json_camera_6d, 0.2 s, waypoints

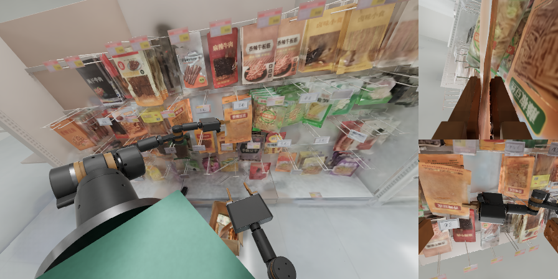R 118 209 607, -26 -61 74, -95 28 -10, 72. L 100 -100 791, 98 -15 14, -18 -32 93, 5. Base. Head 49 43. Camera 1356, -16 -77 -62
{"right": {"position": [0.118, 0.209, 0.607], "rotation": [0.149, 0.737, 0.659, -0.953, 0.285, -0.103], "gripper": 0.072}, "left": {"position": [0.100, -0.100, 0.791], "rotation": [0.095, 0.937, 0.335, -0.178, -0.315, 0.932], "gripper": 0.005}, "base": [0.000, 0.000, 0.000], "head": [0.851, 0.751]}

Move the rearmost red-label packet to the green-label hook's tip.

{"right": {"position": [0.118, 0.209, 0.607], "rotation": [0.149, 0.737, 0.660, -0.952, 0.286, -0.105], "gripper": 0.072}, "left": {"position": [0.102, -0.101, 0.801], "rotation": [0.101, 0.904, 0.416, -0.188, -0.393, 0.900], "gripper": 0.001}, "base": [0.000, 0.000, 0.000], "head": [0.849, 0.752]}
